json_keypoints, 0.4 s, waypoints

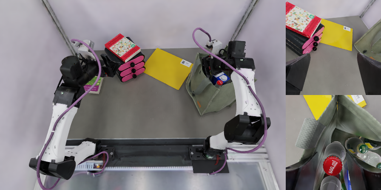R 372 -289 256, 63 38 -68, 49 -87 -4, 54. L 318 180 394, 86 -49 -16, -42 -85 32, 86. Camera -172 13 959, 49 3 -87, 0 -100 -4
{"right": {"points": [297.2, -334.4, 338.1, 354.1, -256.3, 257.9, 390.3, -321.1, 254.8]}, "left": {"points": [214.8, 238.4, 413.1, 295.5, 134.9, 410.7, 340.2, 225.0, 376.6]}}

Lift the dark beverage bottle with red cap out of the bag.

{"right": {"points": [295.7, -334.6, 318.2, 357.0, -257.1, 240.6, 392.7, -322.3, 239.3]}, "left": {"points": [215.2, 239.4, 413.4, 297.2, 137.0, 411.0, 340.7, 227.7, 376.7]}}
